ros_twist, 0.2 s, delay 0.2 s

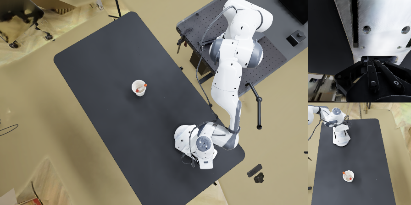R 569 508 21, -6 34 -94, -98 -20 -1, 1. Camera 802 303 1284, -14 -20 -97, -82 57 0

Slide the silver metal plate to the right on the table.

twist: {linear: {x: 0.080, y: -0.234, z: -0.051}, angular: {x: 0.04, y: 0.05, z: -0.91}}
gripper: {position: 0.000}
